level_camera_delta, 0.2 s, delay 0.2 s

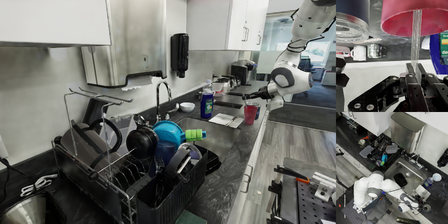R 487 274 1006, -47 44 77, -86 -1 -52, 9. Camera 437, 0 34 94, 100 1 0

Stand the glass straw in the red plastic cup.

R505503503502501498519
